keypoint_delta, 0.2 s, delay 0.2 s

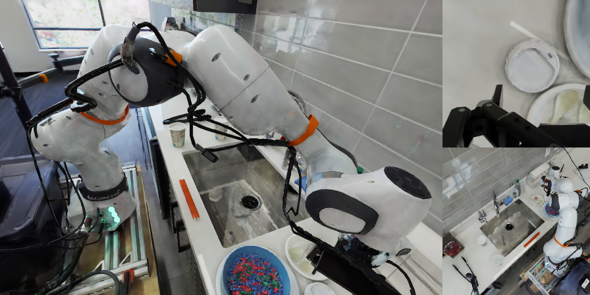R 304 563 252, 0 100 -1, -79 0 61, 88. Camera 657, 3 56 83, 100 -5 0

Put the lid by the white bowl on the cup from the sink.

R503502498495502508502499502
